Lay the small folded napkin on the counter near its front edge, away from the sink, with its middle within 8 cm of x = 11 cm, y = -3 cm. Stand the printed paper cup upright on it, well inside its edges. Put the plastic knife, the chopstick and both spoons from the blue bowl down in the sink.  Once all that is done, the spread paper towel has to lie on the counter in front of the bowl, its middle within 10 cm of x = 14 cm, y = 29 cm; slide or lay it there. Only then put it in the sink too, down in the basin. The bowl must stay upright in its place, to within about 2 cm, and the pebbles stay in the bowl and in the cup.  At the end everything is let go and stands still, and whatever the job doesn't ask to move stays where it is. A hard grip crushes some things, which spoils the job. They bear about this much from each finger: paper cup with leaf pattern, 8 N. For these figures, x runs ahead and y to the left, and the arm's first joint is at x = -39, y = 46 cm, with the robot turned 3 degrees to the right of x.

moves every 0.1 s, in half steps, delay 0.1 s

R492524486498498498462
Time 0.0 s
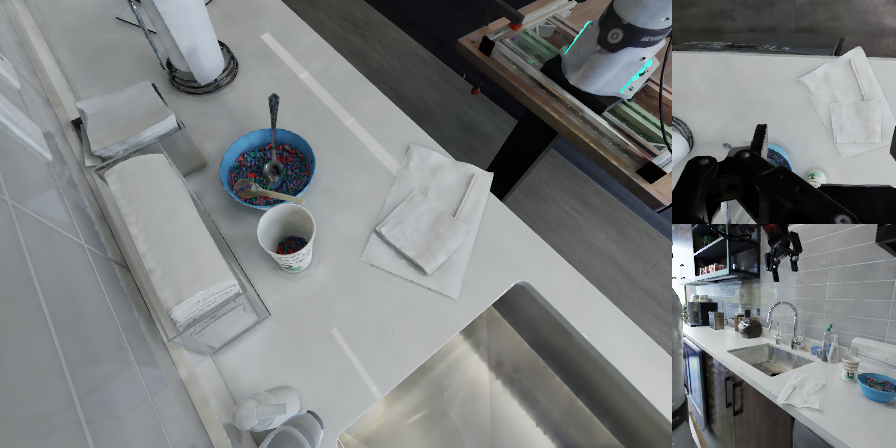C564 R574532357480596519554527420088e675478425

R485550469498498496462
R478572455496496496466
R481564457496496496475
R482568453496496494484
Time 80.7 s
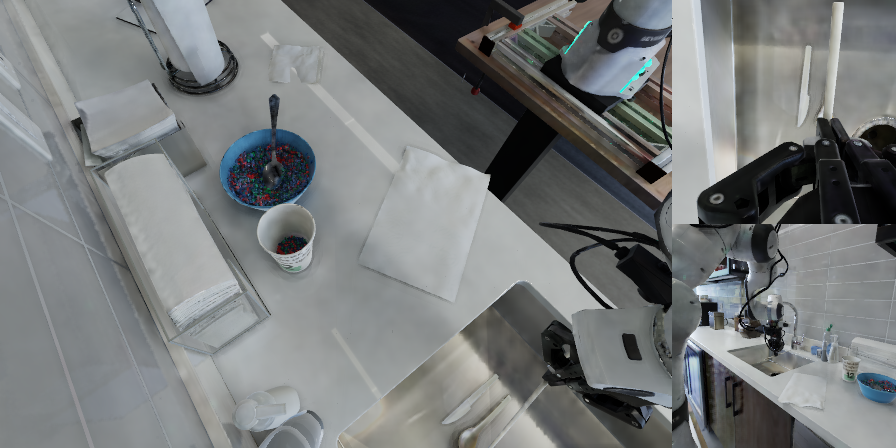C564 R573631255496600496561499421004e608507356

R496560436502506498496
R496576448
R495584460
R493588470
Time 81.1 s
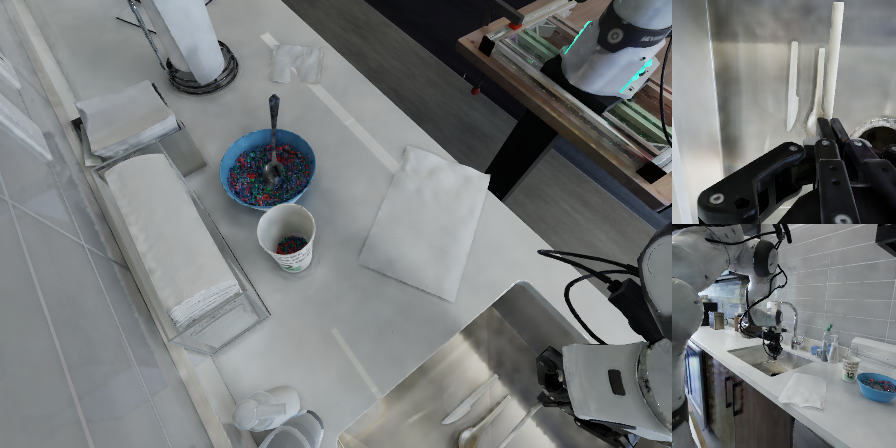C564 R574641249496600497560500420004e607516350

R489558472
R487556474
R487560476
R489570478
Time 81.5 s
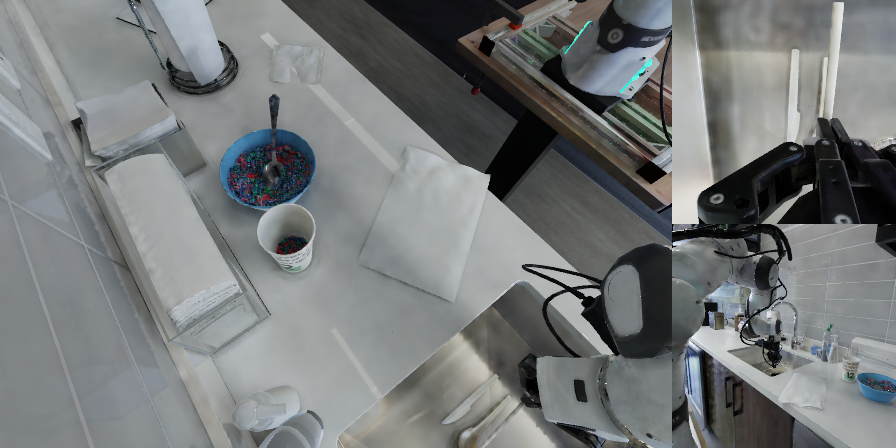C564 R574654249497600499560501420004e606525346

R491554478
R491560478
R491564476
R489568476
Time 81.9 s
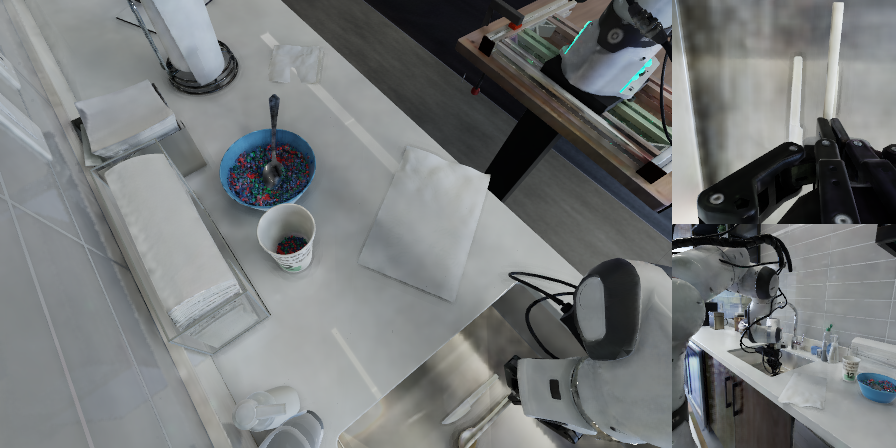C564 R575665249497600499560501420004e605532344

R489556476
R489550476
R487542476
R487534476
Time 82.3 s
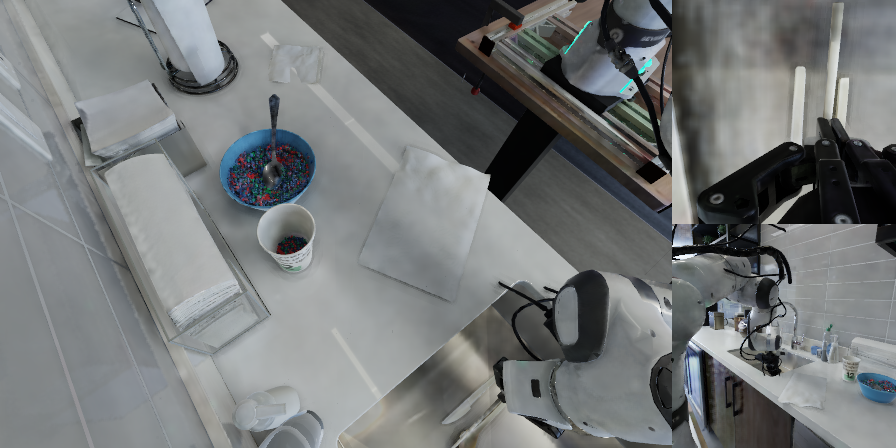C564 R575675250497600499560501420004e605540342

R487528476
R487522476
R487516476
R487512478
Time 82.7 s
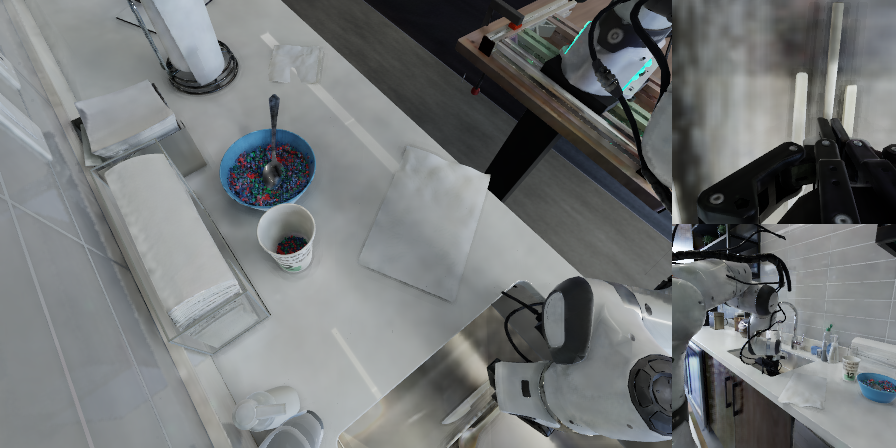C564 R575681250497600499560501420004e605545341

R489510478
R489510480
R489510480
R489504480
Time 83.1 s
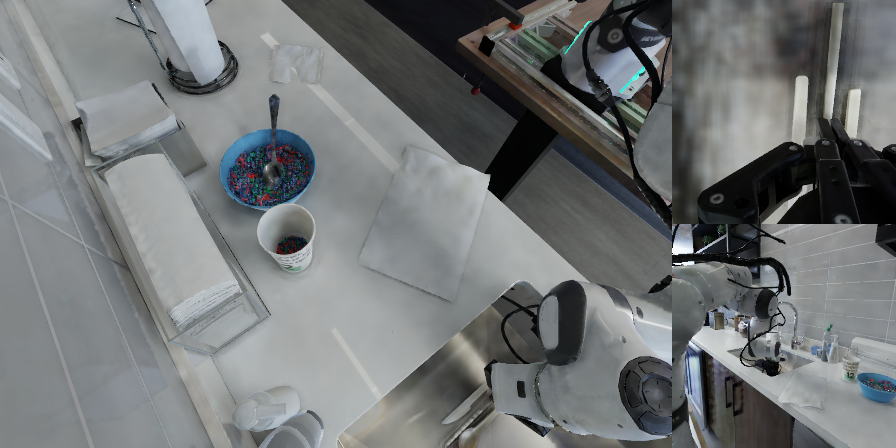C564 R575684249497600499559501420004e606548341

R487500480
R487494480
R487490480
R489490482
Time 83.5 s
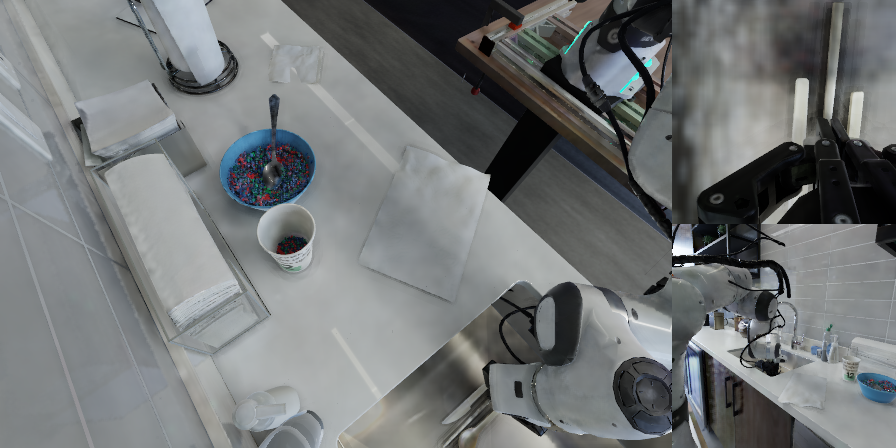C564 R575686249496600499559501419004e606550341

R489490482
R490492486
R496496490
hold
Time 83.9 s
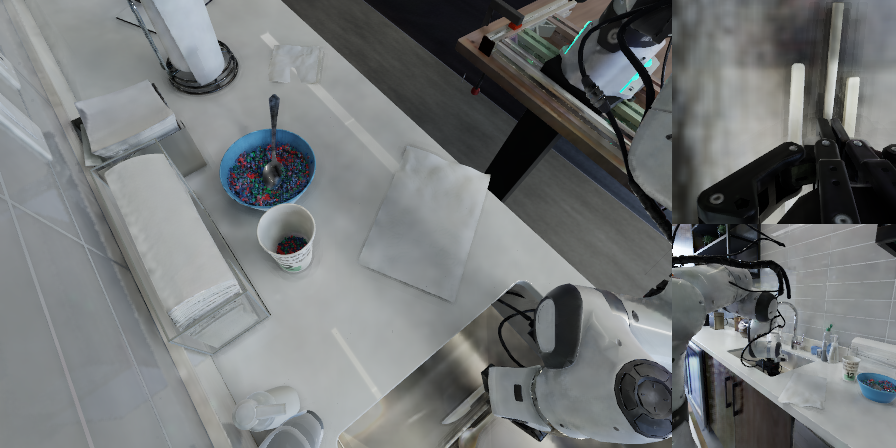C564 R573684247496600497559500419004e606550341

hold
R504500502
R504500502
R504498502
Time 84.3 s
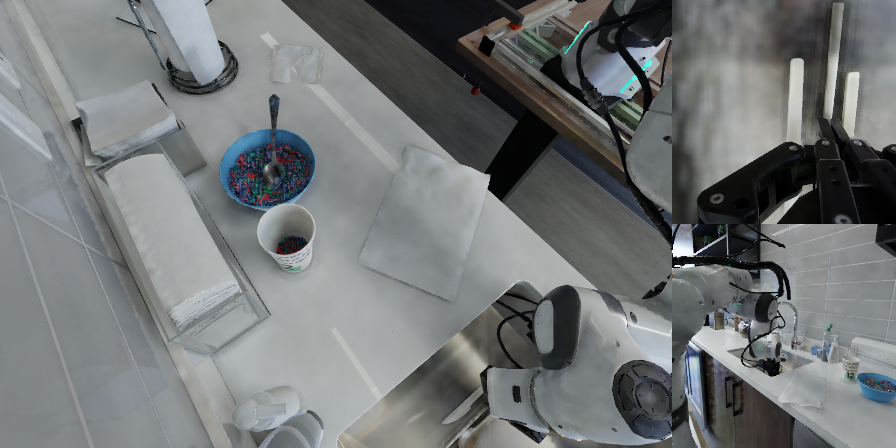C564 R573685247495600497559500419004e606551341

R504498502
R504498502
R504498502
hold
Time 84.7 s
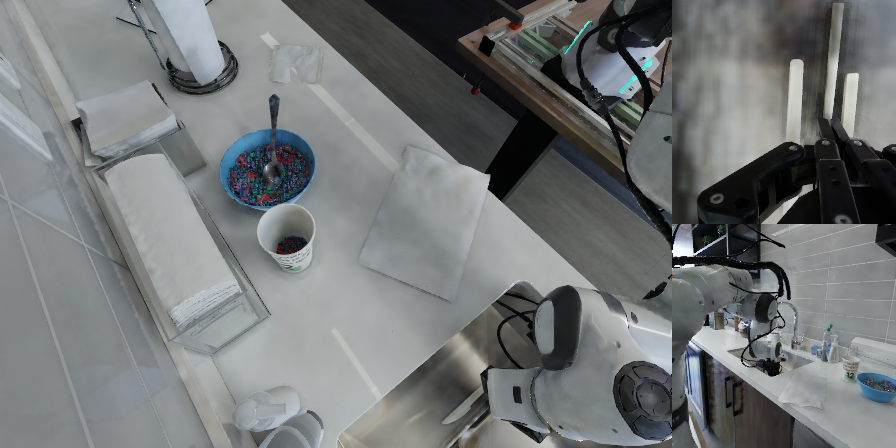C564 R573685247496600497559500419004e606551341

hold
hold
hold
hold
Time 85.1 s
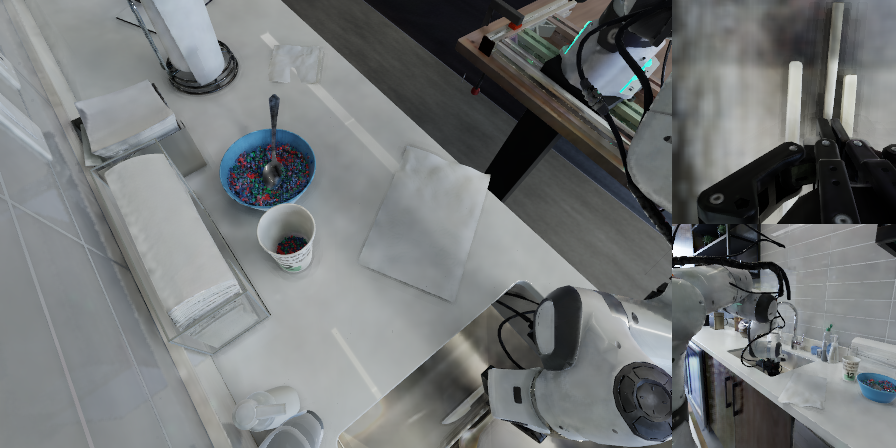C564 R573685247496600497559500419004e606551341

hold
hold
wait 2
R500454500500500500540
R500408502500500500540
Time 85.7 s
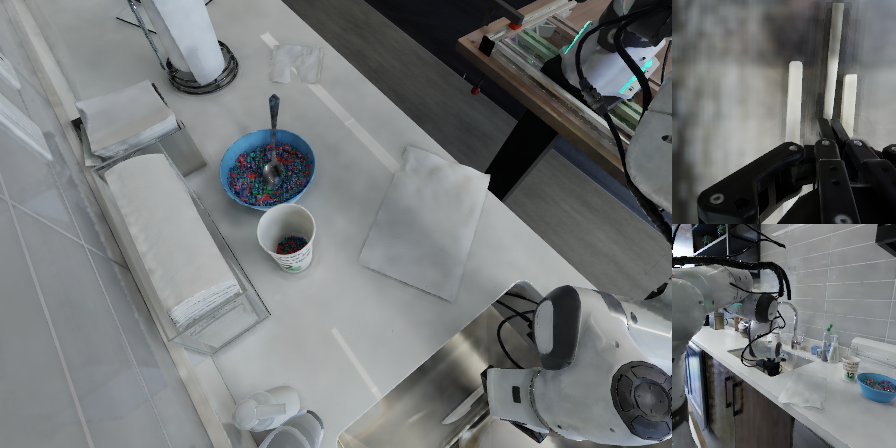C564 R573684246497600497559499419006e605549341

R500366504500502504540
R502340514502504504540
R505332526500508510540
R507334536497512516540
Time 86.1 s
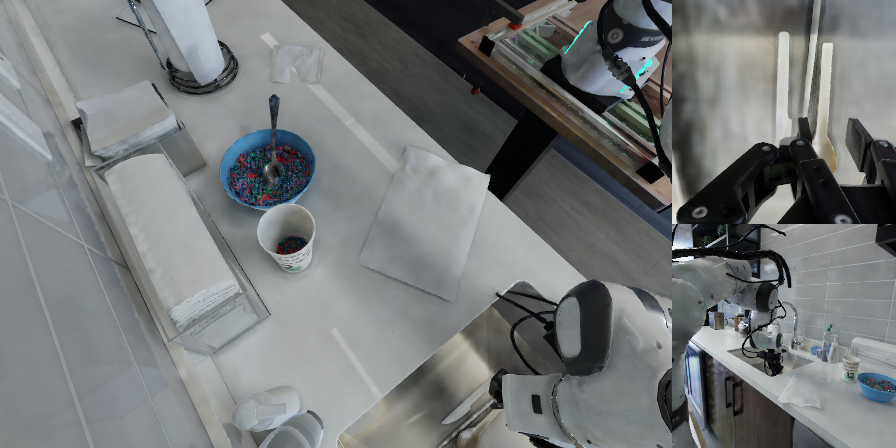C564 R572668243495600494559498419036e606540342

R504340544495516522540
R498344550495516526539
R478352559493518532530
R462358569489520536522
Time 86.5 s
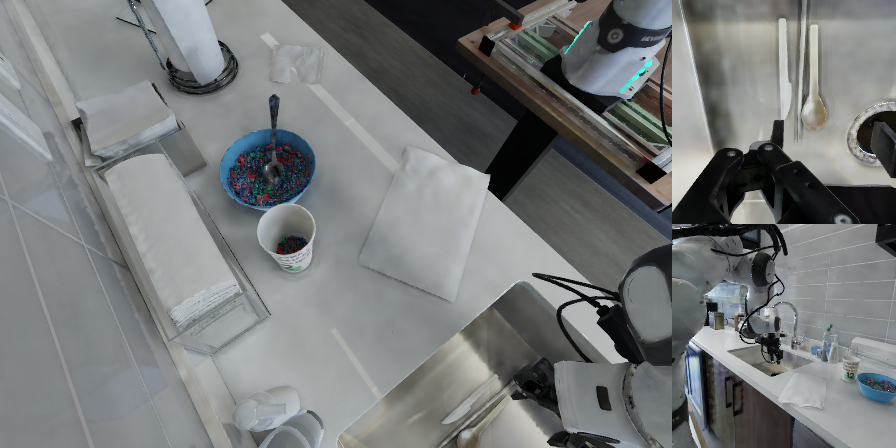C564 R572644244488599492554500416070e610520346

R443390578489518534513
R437420586489516532505
R433444586489514528500
R433466584487514524500
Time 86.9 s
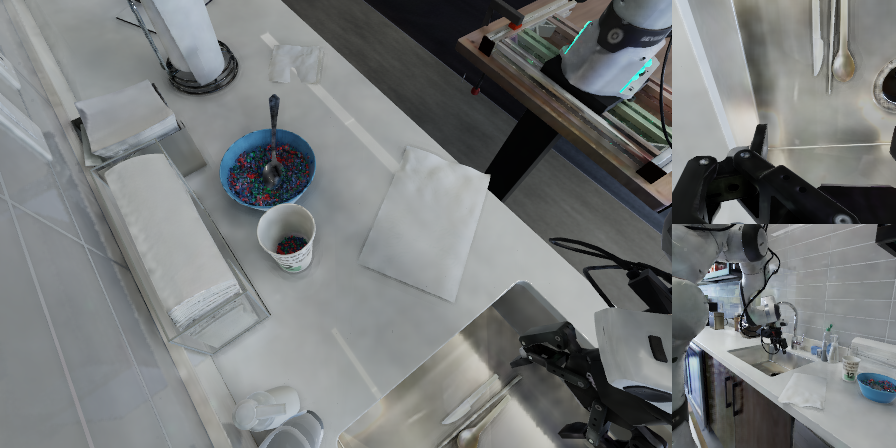C564 R563628252473596490547505412088e615506352

R435480580487512522500
R435486578487510522500
R460490557491506516500
R462490553492506514500
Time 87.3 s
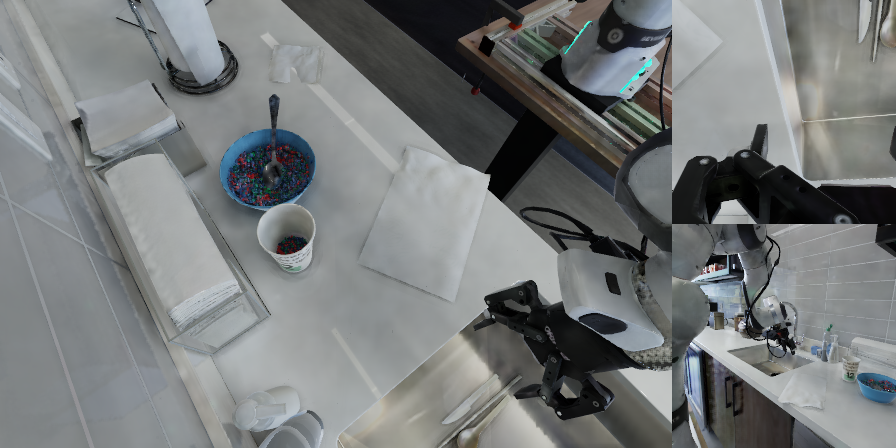C564 R550626262463592489541506409088e616501356

R456490553489506516500
R444488558489508518500
R460490549490506514500
R460492549490506512500
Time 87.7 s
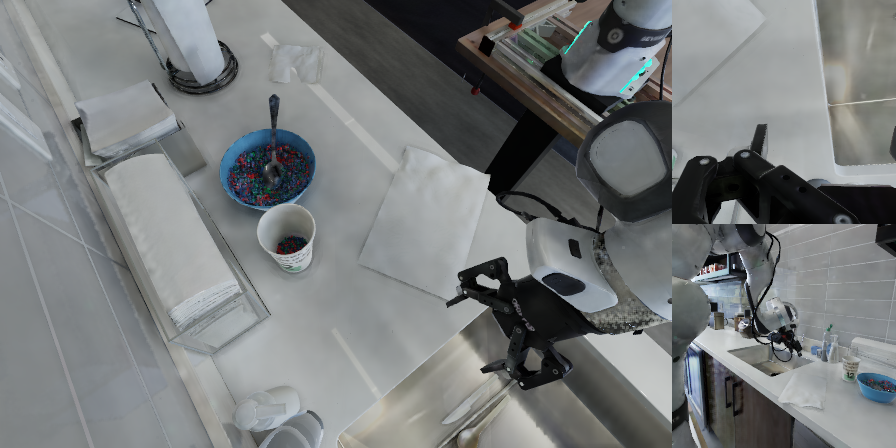C564 R541626270456589488537506407088e617500357

R458492551490506514500
R448492558489506516500
R464494545492504512500
R462498545490504512500
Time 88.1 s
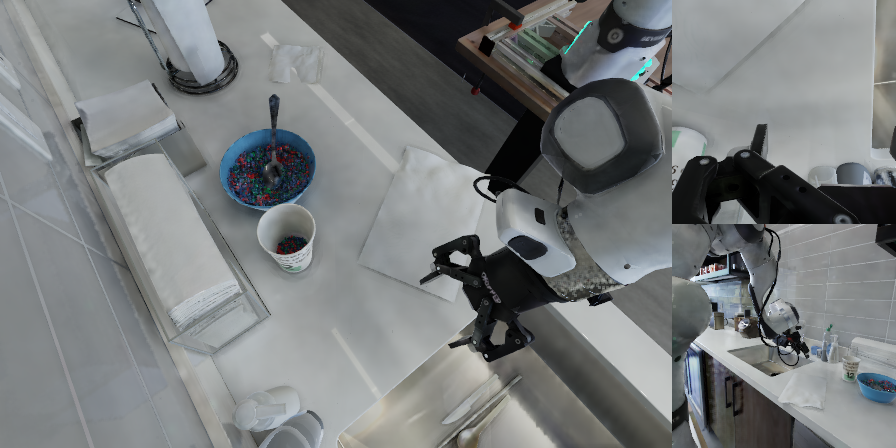C564 R532625278450585488533506406088e617500357

R458502545490504512500
R448504550490504514500
R465508537492502510500
R463508539492502512500
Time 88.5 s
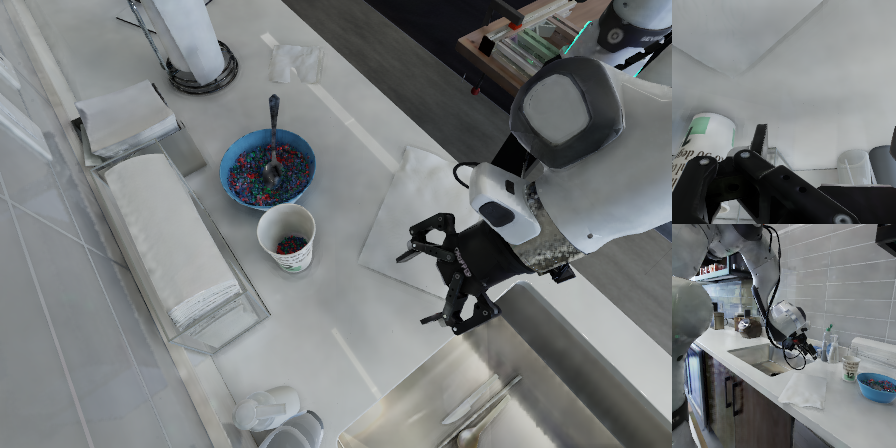C564 R524625285444582488529506404088e618500356

R457508541490504512500
R446508550490504514500
R465508537492502510500
R463510539492502510500
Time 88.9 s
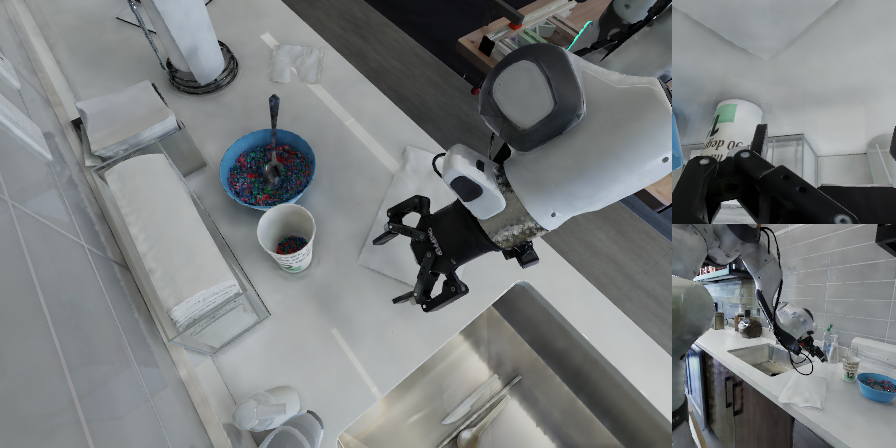C564 R515625292438578487525504403088e620504351

R459510541492502512500
R450508544492502512500
R463508535494502510500
R467508529494502508500
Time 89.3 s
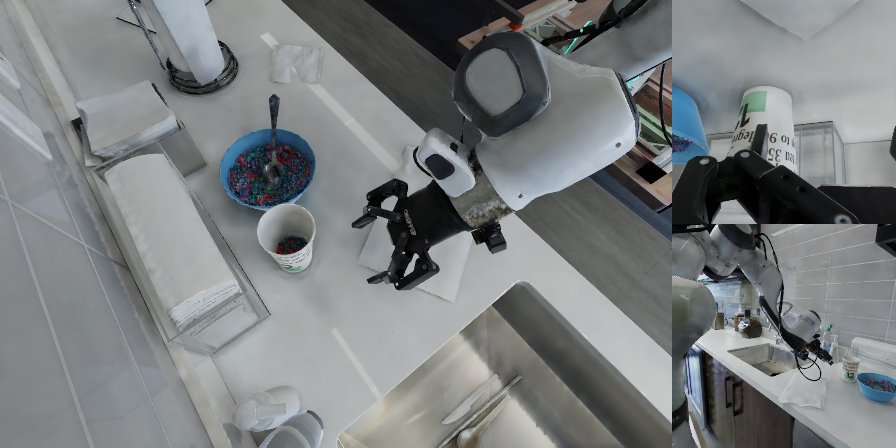C564 R507625300433573487522503403088e623511346

R471506519492502508500
R471502515492500508500
R476502511492500506500
R482502509494500506500
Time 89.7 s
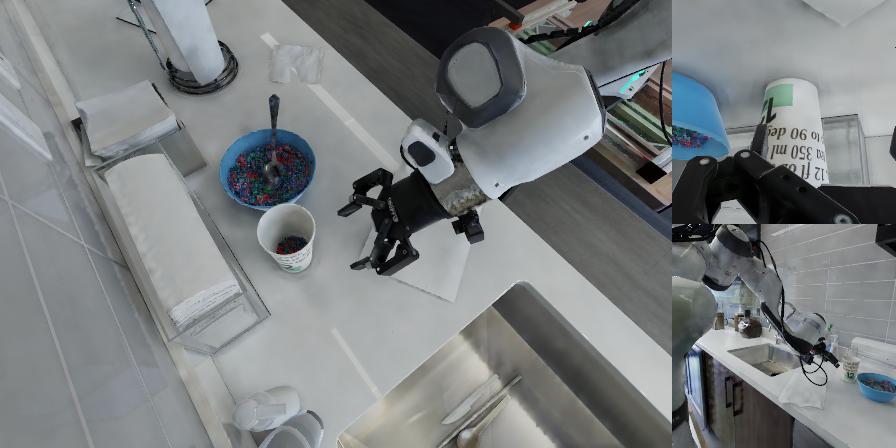C564 R501626305430571488520503402088e624518341

R486500506494500504500
R490500502494500504500
R490498502492500504500
R492498502492498504500
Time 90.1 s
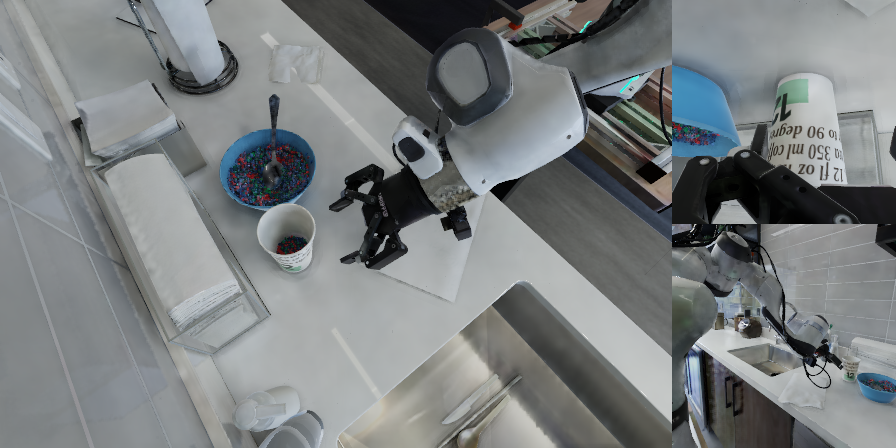C564 R498627308428569489519503402088e624522339

R492498502494498502500
R496498500494498502500e504518492
R502498496494498500500
R504496492494496500500
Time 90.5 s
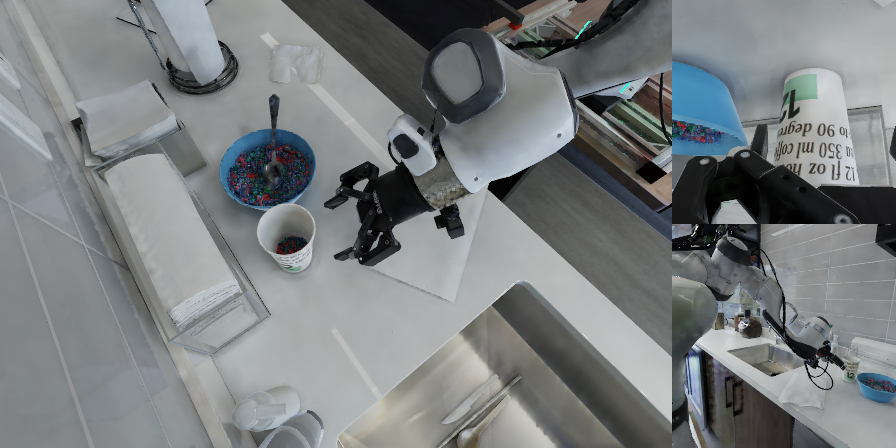C564 R495627309427567489517502401088e624525338

R508498494496496498500
R510500494496496498500
R510500494496496498500
R508500496
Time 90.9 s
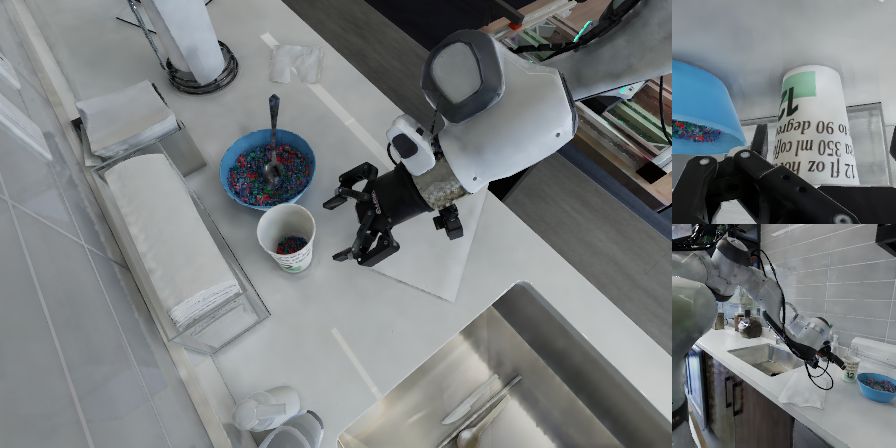C564 R495627308427567488518501402088e624525338

R506500500
R504498504
R502498504
R502498504
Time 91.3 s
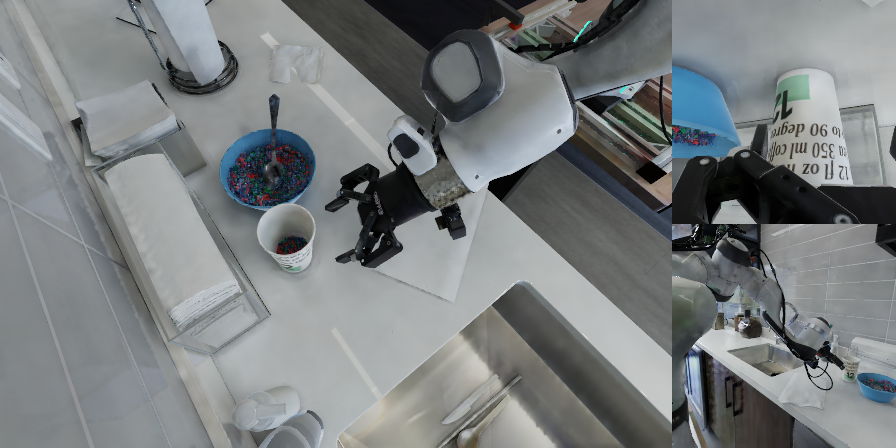C564 R496627308428567486519500402088e624526338

hold
hold
hold
hold
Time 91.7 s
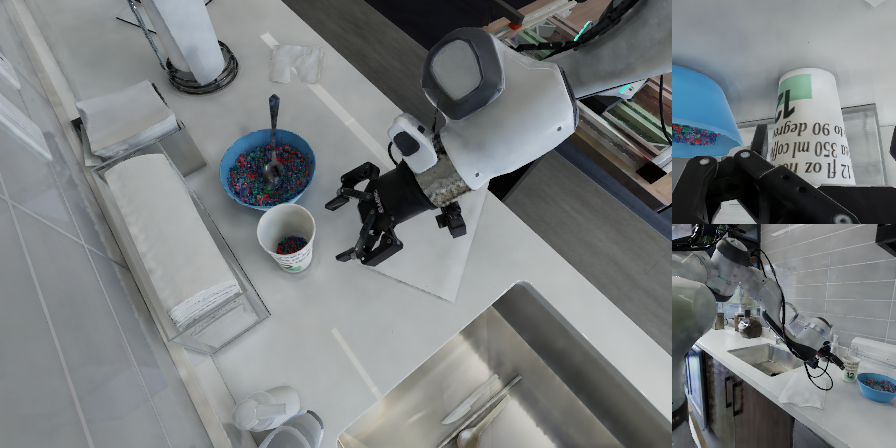C564 R496627308428567486519500402088e624526338

R482502503
R466504505
R448506502
R436508494
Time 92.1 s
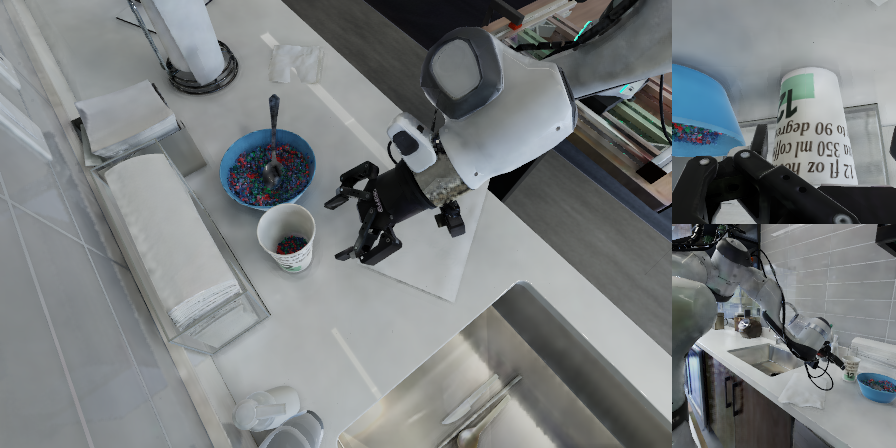C564 R494626309427567486518500402088e623526338

R448510490
R452510486
R457510484
R467508483
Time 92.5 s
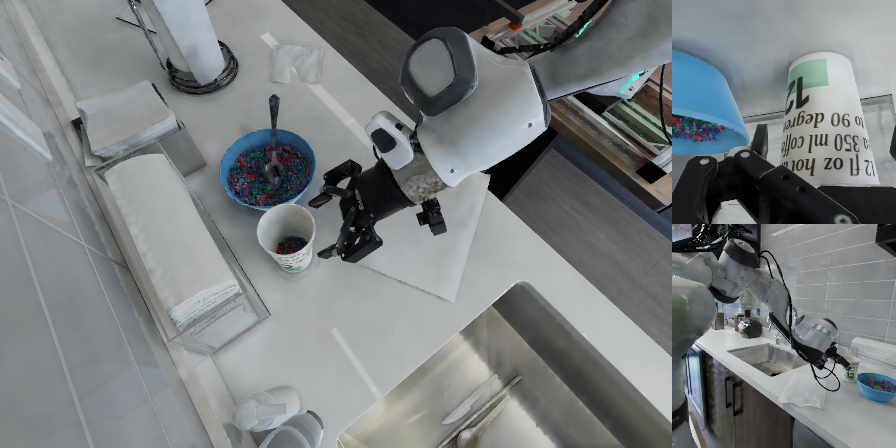C564 R488627309427567486518499402088e617527340

R467508485
R468506487
R466506489
R466504489
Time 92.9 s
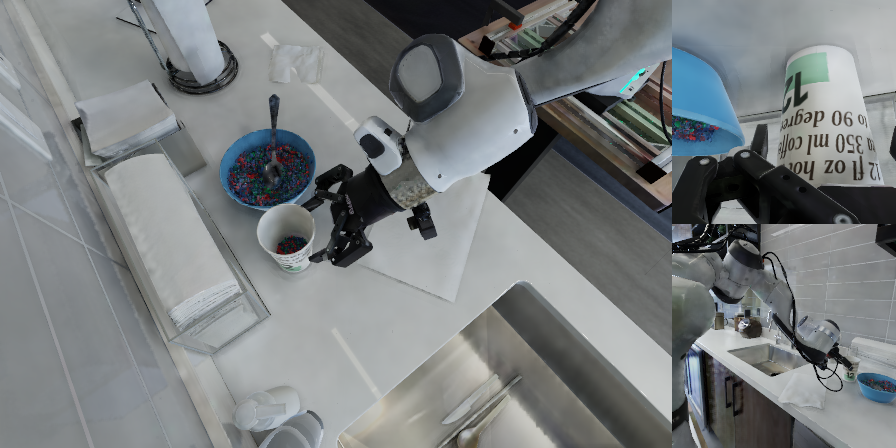C564 R485628308427567485518499402088e614528341

R468502489
R468500489
R472500489
R478498491
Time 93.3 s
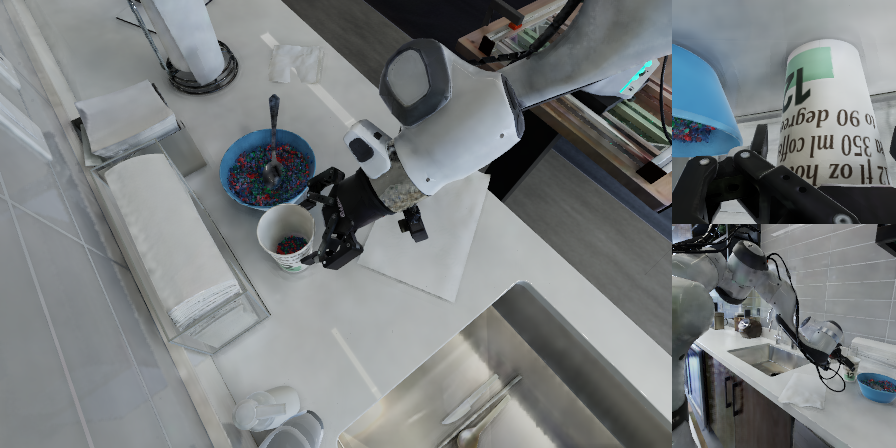C564 R482629307427567486519499402088e611528342

R482496491
R486494494
R488496494
R490496494
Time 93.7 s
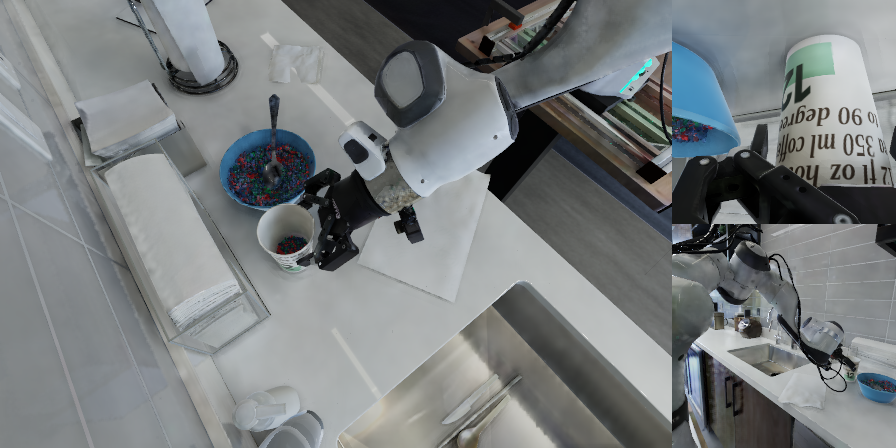C564 R481629307427567485519499402088e609528343

R490496496
R492494496
R494492498
R498492498
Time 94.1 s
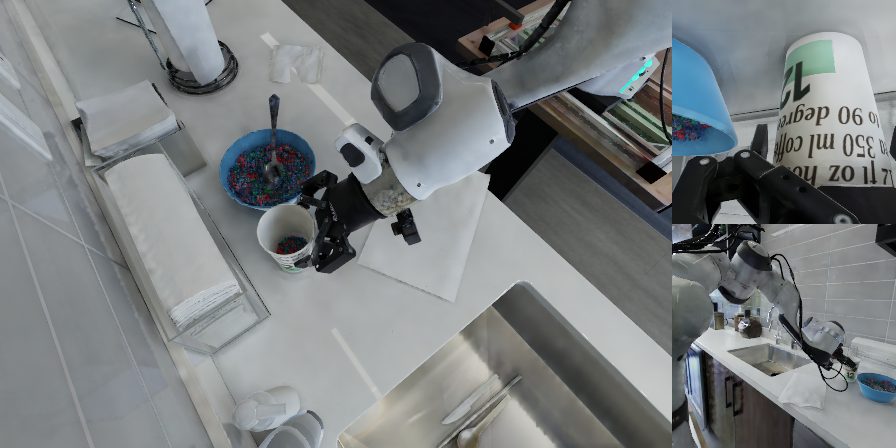C564 R480629306427567486519500402088e608528344

R502498500
R506502500
R506506502
R506506502
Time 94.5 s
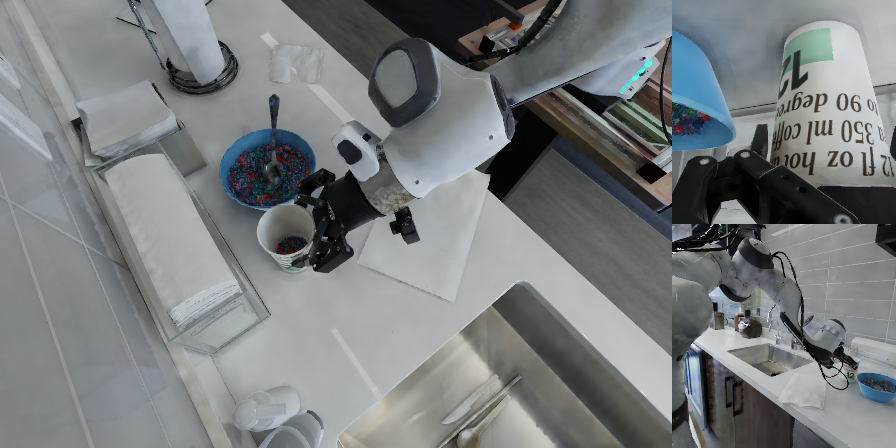C564 R479628306427567486519500402088e607526345

R504504504
R504504504
R502502504
R502502504
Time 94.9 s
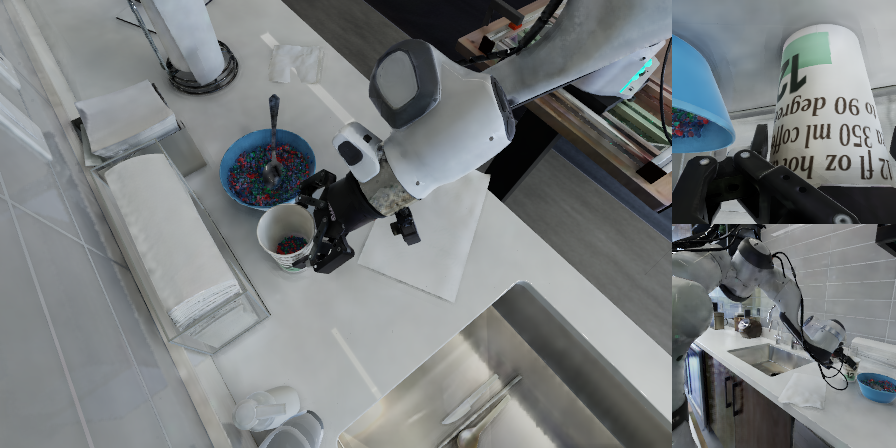C564 R480628306428567486519499402088e607526345

hold
hold
hold
hold
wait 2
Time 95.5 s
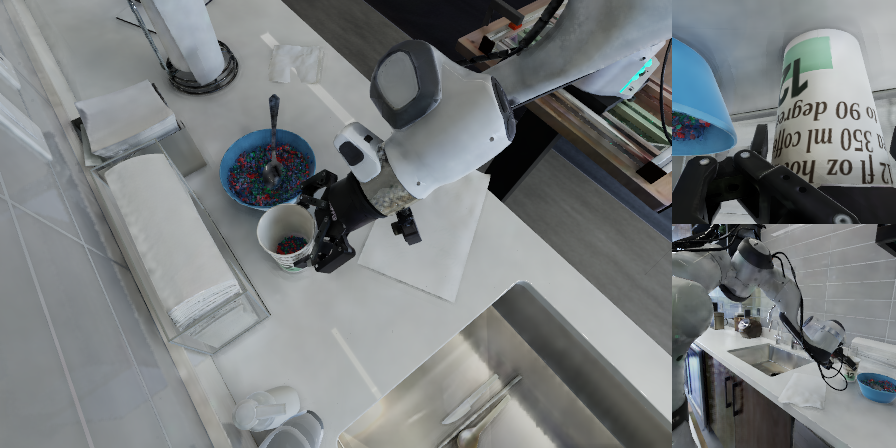C564 R480629306428568486519500402088e607526345

hold
hold
hold
hold
hold
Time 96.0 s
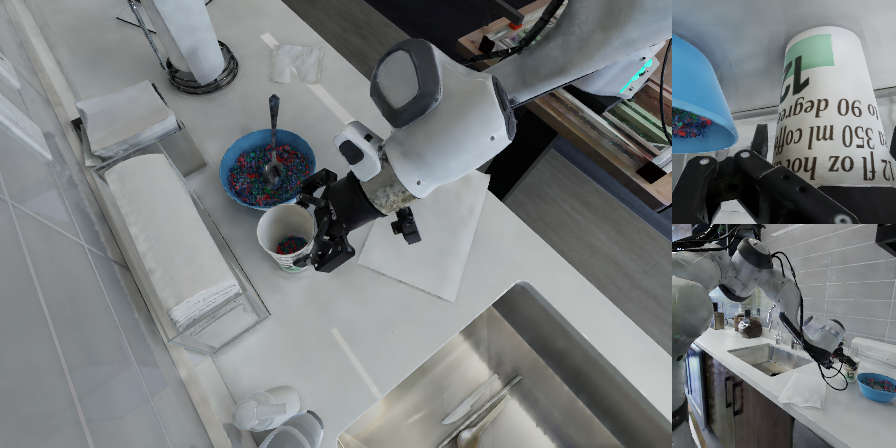C564 R480628306427567486519500402088e607526345

hold
R500490498500498500494
R500478500500500500494
R500468498500500500494
R502458498
R502446500502502500500
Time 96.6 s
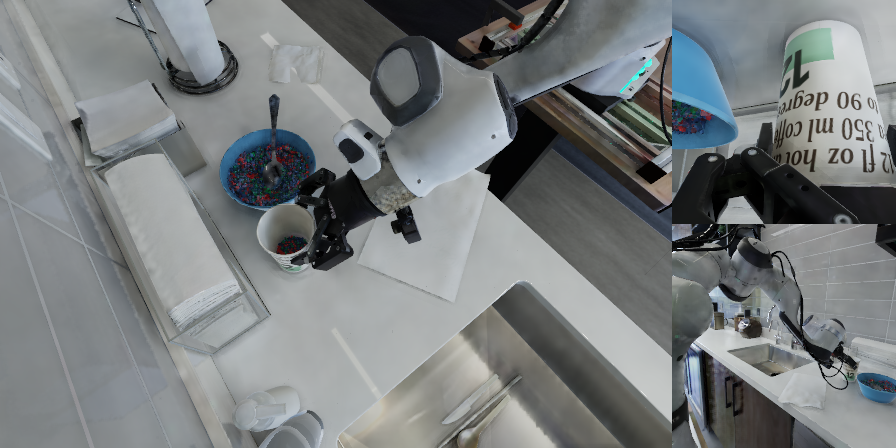C564 R479626306427567486519500402081e608525345

R504440502500506498500
R522430507500514498500
R538420509500520496500
R565432520500524496500
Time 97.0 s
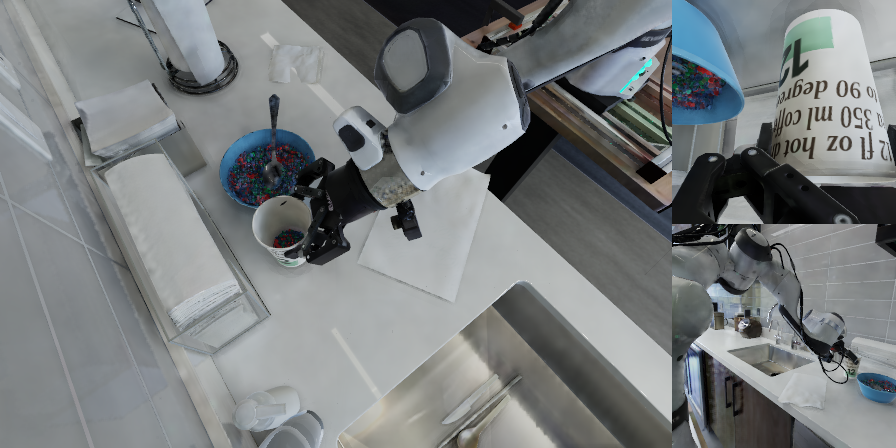C564 R478619307425566490514501401081e609519347

R591450531500524494500
R599468537498524494500
R596482557500526494500
R588488571500526496500
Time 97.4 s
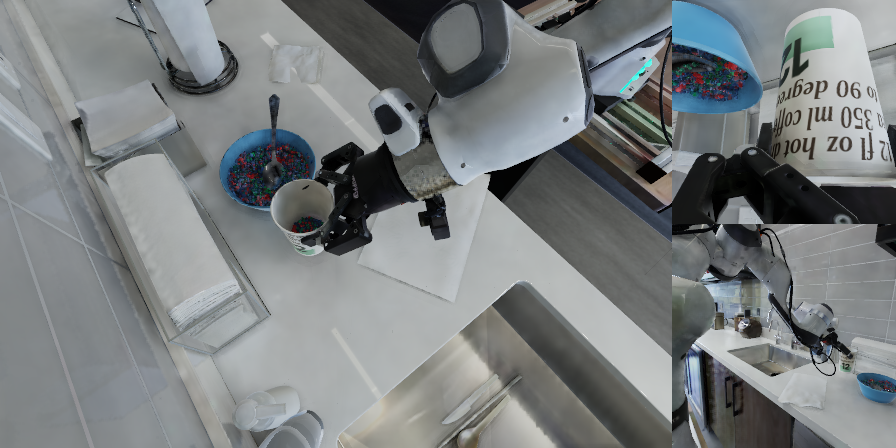C564 R490612311425566500500501400081e620509348

R577490575500524496500e570456510
R567490582498524496500
R563492586498526496500
R557494584496526496500
